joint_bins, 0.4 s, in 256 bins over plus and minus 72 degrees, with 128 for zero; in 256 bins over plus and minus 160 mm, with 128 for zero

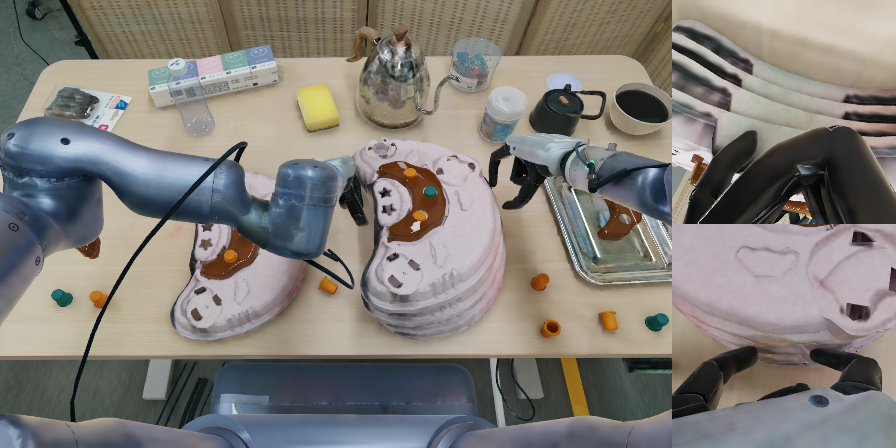R joints 32 -70 31 -95 -18 21 -58, 416 -251 113, -20 37 -91, 97 20 -13, 42, tips 1 95 119, -10 128 143, -19 80 94, -33 81 77, -49 81 65. L joints -72 -108 -45 -88 -20 75 66, 389 -28 95, -18 -67 -72, 95 8 -31, 38, tips 15 93 117, 36 124 139, 34 77 90, 45 78 69, 61 79 61. Camera 4 4 700, 52 1 -86, 1 -100 -1

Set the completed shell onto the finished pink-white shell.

131 132 127 125 132 130 127 108 128 128 128 128 128 128 128 128 128 128 128 128 128 128 128 128 128 128 128 128 128 128 114 128 128 128 128 128 128 128 128 128 128 128 128 128 128 128
